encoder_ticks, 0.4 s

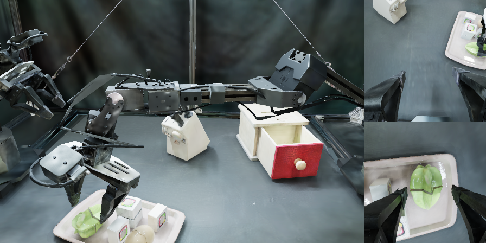R joints 12 60 -60 6 72 -56, -156 167 49, -17 28 -94, 39 90 20, 59. L joints -6 -77 68 12 50 -16, 16 291 182, 6 -76 -65, -100 -9 1, 69. Camera -583 -35 416, 92 6 -40, 7 -100 0
2183,2729,1363,2119,2864,1407,59,1978,1177,2816,2184,2618,1865,69

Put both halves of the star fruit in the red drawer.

2184,2744,1360,2120,2864,1411,60,1978,1177,2816,2184,2618,1865,69
